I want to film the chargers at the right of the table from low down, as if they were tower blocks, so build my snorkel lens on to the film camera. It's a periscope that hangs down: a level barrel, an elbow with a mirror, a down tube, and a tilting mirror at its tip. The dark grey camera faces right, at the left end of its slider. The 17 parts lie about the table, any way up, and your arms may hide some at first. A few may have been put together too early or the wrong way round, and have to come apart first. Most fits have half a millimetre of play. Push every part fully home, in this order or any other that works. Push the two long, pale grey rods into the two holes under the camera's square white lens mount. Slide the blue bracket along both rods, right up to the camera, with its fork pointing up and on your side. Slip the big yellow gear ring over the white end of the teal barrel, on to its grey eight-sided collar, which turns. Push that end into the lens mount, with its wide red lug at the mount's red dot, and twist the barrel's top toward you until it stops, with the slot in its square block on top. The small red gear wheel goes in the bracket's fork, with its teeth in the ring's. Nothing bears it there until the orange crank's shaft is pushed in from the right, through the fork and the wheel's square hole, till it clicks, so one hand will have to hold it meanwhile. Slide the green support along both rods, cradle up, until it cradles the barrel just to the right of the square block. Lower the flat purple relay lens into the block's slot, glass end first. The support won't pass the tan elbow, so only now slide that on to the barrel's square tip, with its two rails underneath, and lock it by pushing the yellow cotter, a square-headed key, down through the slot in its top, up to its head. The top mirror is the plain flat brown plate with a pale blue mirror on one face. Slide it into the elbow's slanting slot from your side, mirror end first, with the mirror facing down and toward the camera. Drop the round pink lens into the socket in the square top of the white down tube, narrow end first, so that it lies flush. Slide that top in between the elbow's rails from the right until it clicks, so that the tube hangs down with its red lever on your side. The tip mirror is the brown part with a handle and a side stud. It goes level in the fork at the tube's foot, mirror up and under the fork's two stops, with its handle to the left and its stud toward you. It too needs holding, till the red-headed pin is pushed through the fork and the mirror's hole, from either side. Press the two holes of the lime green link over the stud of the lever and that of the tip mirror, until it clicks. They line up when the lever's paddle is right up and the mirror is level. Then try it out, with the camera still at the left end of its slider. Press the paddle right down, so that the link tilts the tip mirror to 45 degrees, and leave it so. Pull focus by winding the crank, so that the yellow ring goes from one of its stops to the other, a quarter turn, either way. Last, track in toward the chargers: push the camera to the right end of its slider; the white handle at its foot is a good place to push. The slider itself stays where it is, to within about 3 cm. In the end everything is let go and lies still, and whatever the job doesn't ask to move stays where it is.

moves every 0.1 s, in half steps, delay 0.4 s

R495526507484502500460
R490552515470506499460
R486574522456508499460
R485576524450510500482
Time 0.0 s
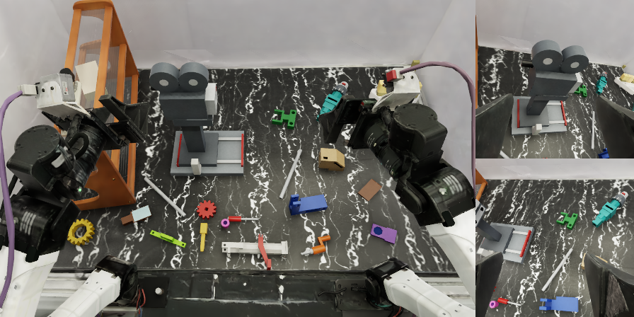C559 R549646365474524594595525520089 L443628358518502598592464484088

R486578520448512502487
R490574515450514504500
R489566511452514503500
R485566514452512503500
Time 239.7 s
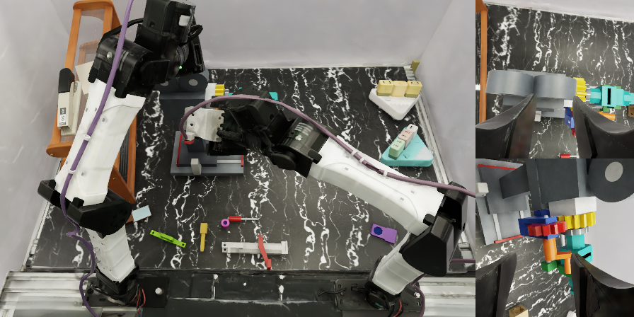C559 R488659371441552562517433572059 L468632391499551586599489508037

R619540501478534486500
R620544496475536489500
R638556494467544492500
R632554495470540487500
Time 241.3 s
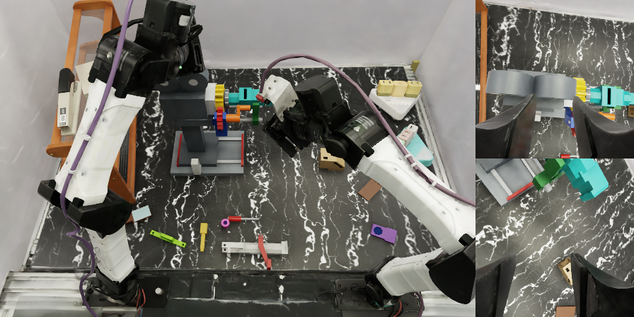C559 R523670373456564564563471572059 L468632391499551586599489508037

R641566450458562499500
R632568443458562501500
R626568437458560501500
R604560442463548496500
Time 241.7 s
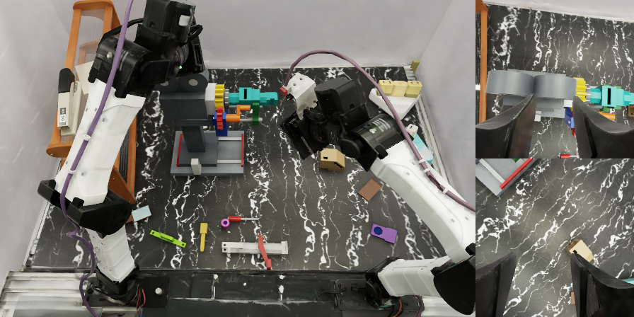C559 R533673371462567564576483563059 L468632391499551586599489508037

R598556443465544496500
R590554444465542496500
R594558441465542494500
R584552444467536492500
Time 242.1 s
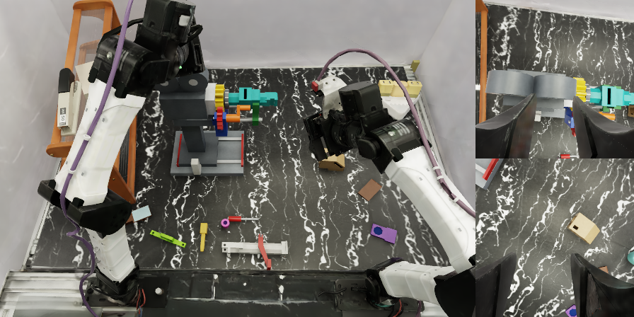C559 R543677370469570564588496547059 L468632391499551586599489508037

R578550443469532491500
R574548445471532489500
R576548443471532489500
R574546443471532489500
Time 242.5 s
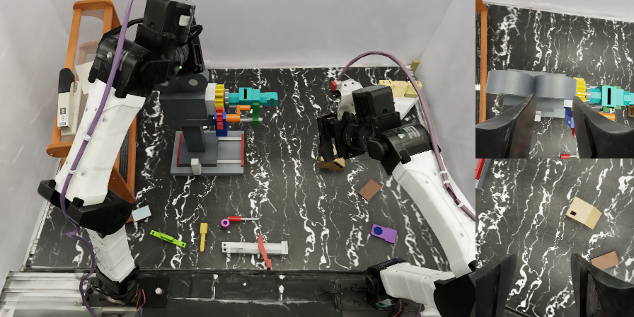C559 R550680367474573563594506533059 L468632391499551586599489508037

R576546443471530489500
R574546443471530489500
R570546444470526487500
R564544446472522485500
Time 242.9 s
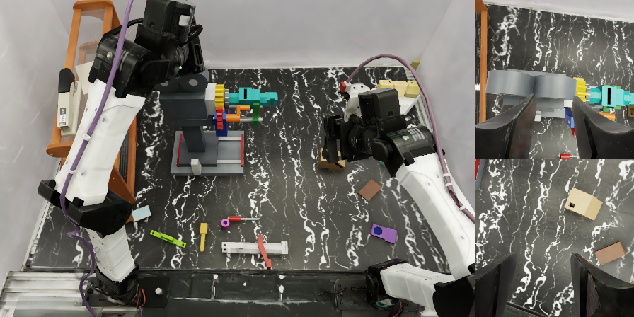C559 R552682366475575562596511525059 L468632391499551586599489508037

R559542449474520485500
R559540449474518485500
R559540449474518483500
R557538451476516483500
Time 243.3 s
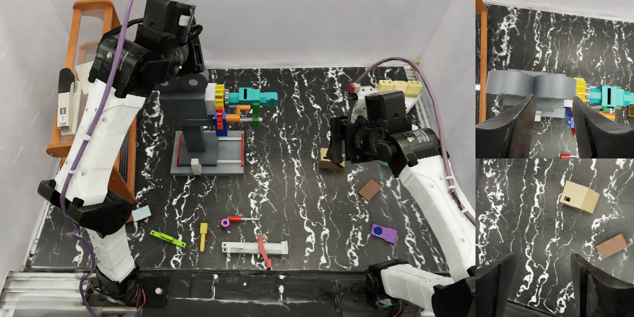C559 R555683365477576561597514519059 L468632391499551586599489508037

R551536452476514483500
R539530457480510486500
R528522467483506488500
R517516474487504491500
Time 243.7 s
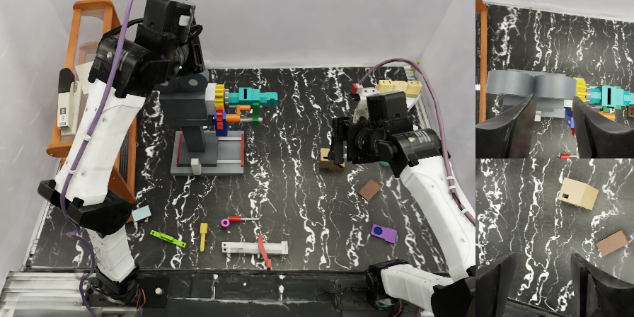C559 R557684364478577560598515516059 L468632391499551586599489508037

R508510483491500495500
R503506492
hold
hold
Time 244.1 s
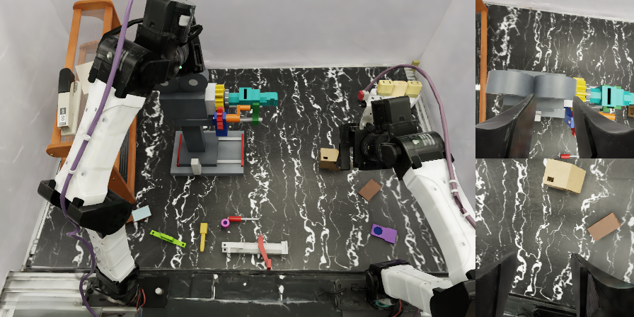C559 R561687360485581556599511510059 L468632391499551586599489508037

hold
R496498502
R496498502
R496498502
